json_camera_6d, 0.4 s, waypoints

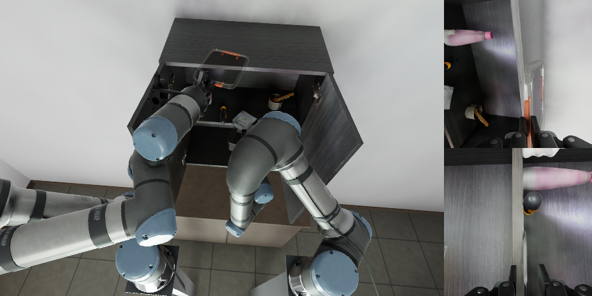R 100 -64 1054, -18 -79 59, 2 -60 -80, 27. L -33 -184 673, 32 -56 77, 12 -78 -62, 8. Camera 1180, 2 -57 -82
{"right": {"position": [0.100, -0.064, 1.054], "rotation": [-0.983, 0.137, -0.121, 0.015, -0.601, -0.799], "gripper": 0.027}, "left": {"position": [-0.033, -0.184, 0.673], "rotation": [-0.941, -0.290, 0.177, 0.124, -0.778, -0.615], "gripper": 0.008}}

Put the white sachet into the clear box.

{"right": {"position": [0.096, -0.081, 1.068], "rotation": [-0.982, 0.142, -0.123, 0.022, -0.563, -0.826], "gripper": 0.000}, "left": {"position": [-0.033, -0.184, 0.673], "rotation": [-0.938, -0.294, 0.182, 0.123, -0.776, -0.618], "gripper": 0.000}}
